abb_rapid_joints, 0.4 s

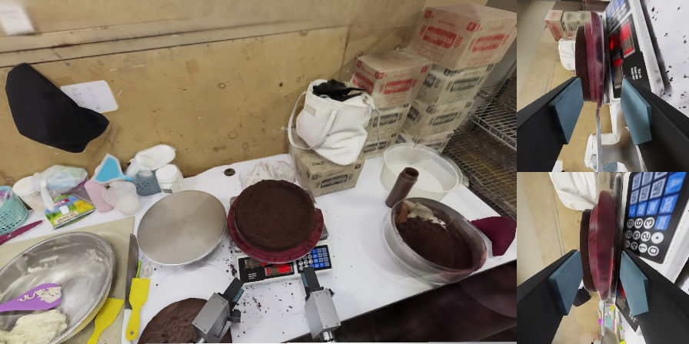R joints 97 -112 37 16 47 73 -122, 382 -137 112, 98 17 8, 8 1 -100, 38. L joints -78 -89 151 -54 140 50 -54, 345 69 112, 85 -51 -9, -8 4 -100, 37. Torso joints 166. Base. Camera 73 3 837, 72 0 -70, 0 -100 -1
T_ROB_R: MoveAbsJ [96.5,-111.9,36.6,15.9,47.2,73.4,-122.3], vmax, fine, tool0;
T_ROB_R: g_MoveTo 37.7;
T_ROB_L: MoveAbsJ [-78.5,-89.0,150.6,-53.8,139.8,49.9,-53.7], vmax, fine, tool0;
T_ROB_L: g_MoveTo 37.1;
Set_torso [165.6];
Set_base [0.0,0.0,0.0];

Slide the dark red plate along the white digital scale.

T_ROB_R: MoveAbsJ [93.2,-103.7,38.4,37.3,47.5,55.5,-129.8], vmax, fine, tool0;
T_ROB_R: g_MoveTo 36.3;
T_ROB_L: g_MoveTo 36.1;
Set_base [-0.2,-0.1,0.0];
